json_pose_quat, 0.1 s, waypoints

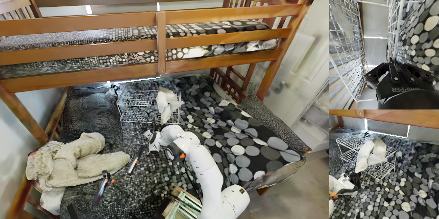R 764 -408 151, 63 -78 -3, -3 2 -100, 9. Camera 73 351 1192, 45 -60 -66, -81 -59 -2
{"arm": {"position": [0.764, -0.408, 0.151], "rotation": [0.228, -0.241, 0.677, -0.657], "gripper": 0.009}}

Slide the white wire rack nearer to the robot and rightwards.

{"arm": {"rotation": [0.230, -0.236, 0.677, -0.658], "gripper": 0.052}}
